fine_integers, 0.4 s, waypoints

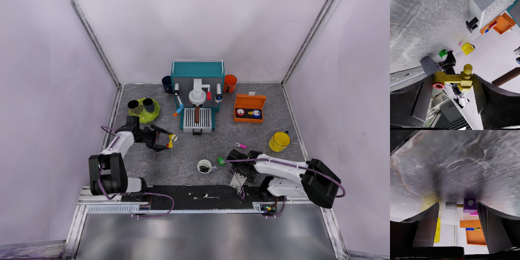R 153 -235 14, 21 -16 -96, 49 87 -4, 71. L 244 175 120, 25 -74 -62, 77 -24 60, 68. Camera -171 29 951, 50 1 -87, 0 -100 -1
15289,-23485,1446,7227,27992,-1463,7051,24427,17540,12028,19583,11141,-2004,6775

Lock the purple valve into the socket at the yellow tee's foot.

15475,-23089,1323,7233,28025,-1219,7118,24429,17557,12000,19593,11152,-1997,2718
